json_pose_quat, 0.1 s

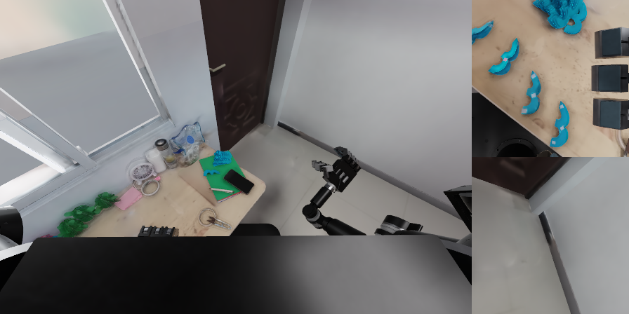R 533 -470 96, 64 19 -75, -21 98 6, 114, tips -111 -40 144, -162 -174 130, -136 -195 131, -109 -214 123. L 65 197 215, -31 5 -95, 74 64 -20, 50, tips -111 63 133, -113 119 133, -90 139 133, -67 158 126. Base. Camera 43 -1 818, 59 0 -81, 0 -100 -1
{"right": {"position": [0.533, -0.470, 0.096], "rotation": [0.350, -0.087, 0.930, 0.067], "gripper": 0.114, "thumb": [-0.111, -0.040, 0.144], "index": [-0.162, -0.174, 0.130], "middle": [-0.136, -0.195, 0.131], "ring": [-0.109, -0.214, 0.123]}, "left": {"position": [0.065, 0.197, 0.215], "rotation": [0.152, -0.420, -0.893, 0.041], "gripper": 0.050, "thumb": [-0.111, 0.063, 0.133], "index": [-0.113, 0.119, 0.133], "middle": [-0.090, 0.139, 0.133], "ring": [-0.067, 0.158, 0.126]}, "base": [0.000, 0.000, 0.000]}

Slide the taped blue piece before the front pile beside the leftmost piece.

{"right": {"thumb": [-0.112, -0.040, 0.144]}, "left": {"position": [0.066, 0.195, 0.216], "rotation": [0.151, -0.425, -0.891, 0.041], "gripper": 0.049, "thumb": [-0.112, 0.063, 0.133], "middle": [-0.090, 0.138, 0.133]}}
